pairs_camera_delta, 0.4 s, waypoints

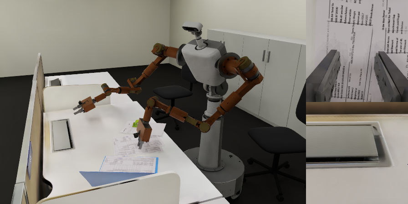R -588 68 2076, -87 48 -14, -33 -33 89, 83. L -81 266 1670, -25 93 26, -25 -32 91, 25. Base. Camera 858, 0 -94 -34

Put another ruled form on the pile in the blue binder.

R: position x=+0 y=+0 z=+0 rotation rx=+0.1 ry=+0.0 rz=-0.1 grip=+1 | L: position x=+9 y=-7 z=+25 rotation rx=+0.6 ry=-1.2 rz=+0.0 grip=+1 | base forward=+0 left=+0 turn_left=+0.0
